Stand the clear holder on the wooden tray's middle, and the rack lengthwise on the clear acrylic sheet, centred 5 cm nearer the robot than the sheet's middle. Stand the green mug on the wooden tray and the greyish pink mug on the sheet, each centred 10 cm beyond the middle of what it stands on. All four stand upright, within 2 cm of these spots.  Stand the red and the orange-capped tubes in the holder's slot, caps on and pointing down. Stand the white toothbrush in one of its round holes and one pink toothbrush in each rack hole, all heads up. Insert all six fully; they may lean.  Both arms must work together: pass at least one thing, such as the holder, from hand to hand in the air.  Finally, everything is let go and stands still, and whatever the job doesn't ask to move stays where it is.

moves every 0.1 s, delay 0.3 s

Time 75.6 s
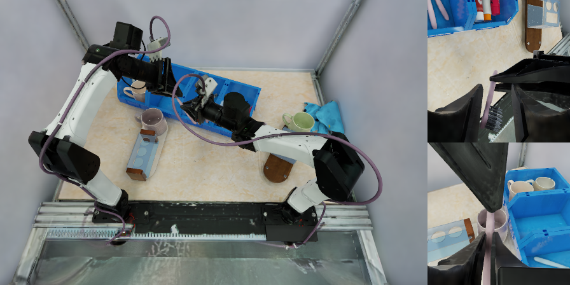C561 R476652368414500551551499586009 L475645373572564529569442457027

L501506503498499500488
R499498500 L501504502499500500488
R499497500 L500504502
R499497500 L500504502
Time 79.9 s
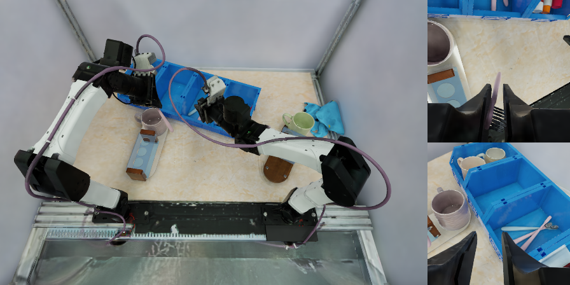C561 R489660377442514580580496559028 L454658370543577547589470466013

R522546533485540481500 L470526501505493513490
R526546530485540480500 L482518504503496509490
R530546528484541479500 L489510507502498506490
R528545529486538479494 L492501509503498504490
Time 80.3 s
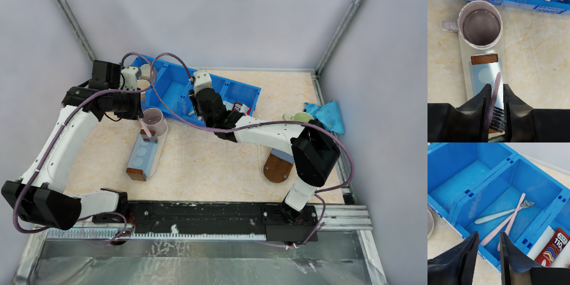C561 R489669390475530592595489529025 L439665366521577560597492475013

R526544531487536479494 L494499508503499503490
R521544530490529482495 L494500506502499503490
R519543531493524486500 L494500505501499503490
R523534516494517488500 L495501504501499503490
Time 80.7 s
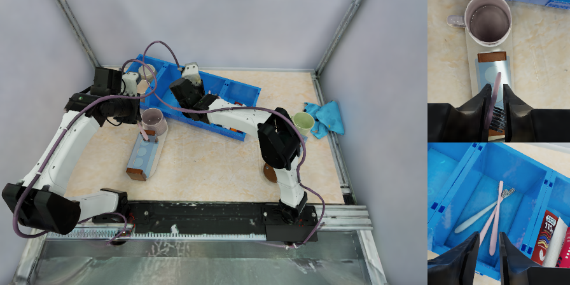C561 R488678402510541591598479499022 L437668365518578560597496476013

R524521505496511490500 L496501503
R524511496496507491500 L498501502
R521503496498506493500 L499502501
R519503497498505494500 L500502501
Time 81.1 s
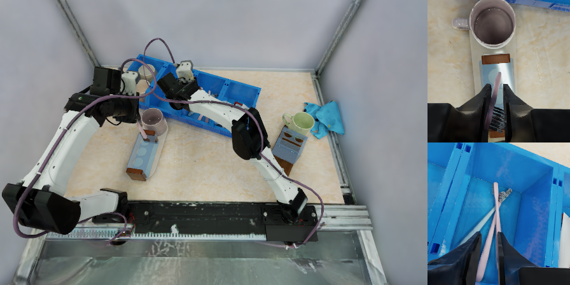C561 R487688413529544585594472482020 L436668366516577562597498477013

R518502498499505494500 L501502501
R514502499499504495500 L501502500
R511502500499503496500
R507502500
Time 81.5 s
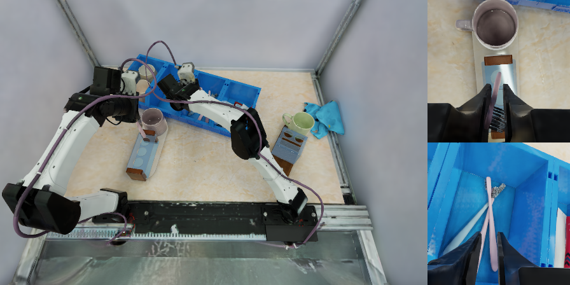C561 R490690412533545583593469480020 L435668367515577562597499477013

R503501501
hold
R497502501
R497502501
